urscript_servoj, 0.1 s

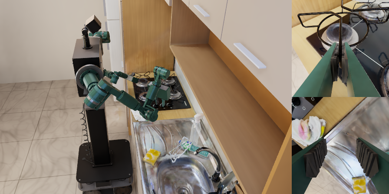R joints -46 85 74 -102 25 130 -5, 423 -162 205, 13 13 -98, 76 -65 2, 44. L joints 83 92 -36 -103 52 121 -89, 302 381 86, 57 56 -60, 70 -71 0, 5. Camera 124 -1615 1273, 11 82 -56, 99 -13 0
servoj([-0.7987, 1.4854, 1.2843, -1.7722, 0.4374, 2.2739, -0.0943]) # right
rq_move(115) # right
servoj([1.4494, 1.6074, -0.6335, -1.8058, 0.9112, 2.1065, -1.5591]) # left
rq_move(238) # left

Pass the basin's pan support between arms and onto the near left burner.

servoj([-0.7974, 1.4837, 1.2814, -1.7714, 0.4402, 2.2725, -0.0902]) # right
rq_move(114) # right
servoj([1.4695, 1.5885, -0.6416, -1.7778, 0.8927, 2.0655, -1.5958]) # left
rq_move(255) # left
